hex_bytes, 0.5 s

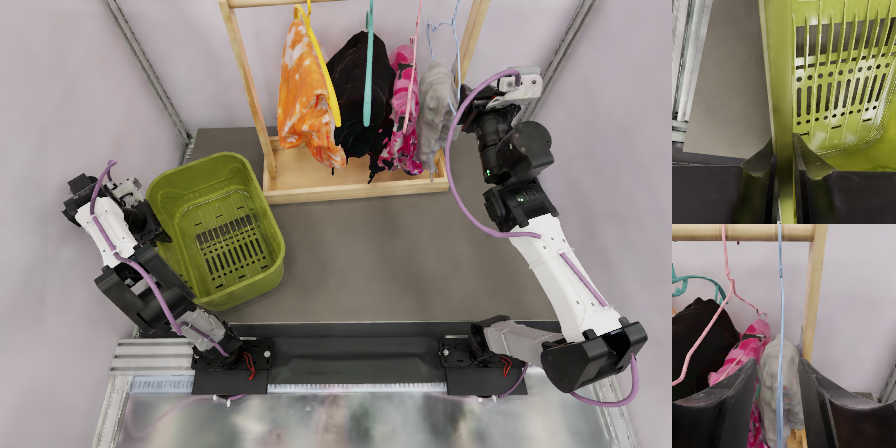R 241 486 564, -7 -27 96, 100 2 8, 35. L -461 807 426, 10 92 39, 89 -26 38, 10. Camera 973, -3 87 49, 100 4 0

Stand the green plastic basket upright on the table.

7F87FB8008008008009CE7D57E18757FC7F87FFFFF
